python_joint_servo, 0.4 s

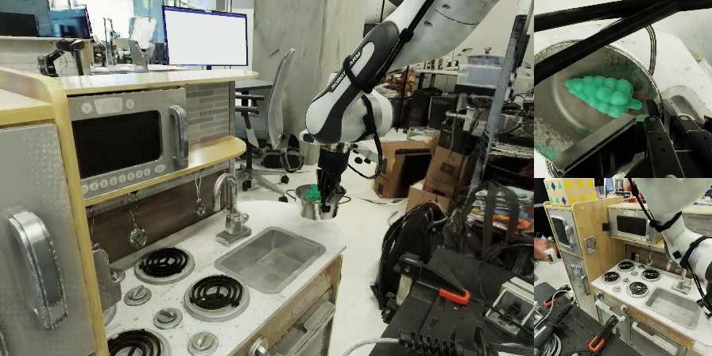R joints -28 62 -1 -81 -1 148 -81, 643 -344 100, 8 -5 -100, -80 59 -9, 6. Camera 233 397 496, 59 -72 -36, -76 -65 4
arm.servo_j([-0.485, 1.075, -0.010, -1.406, -0.014, 2.579, -1.417])
arm.gripper.move(0.006)

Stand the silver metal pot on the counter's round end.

arm.servo_j([-0.499, 1.201, 0.004, -1.253, -0.017, 2.536, -1.449])
arm.gripper.move(0.000)
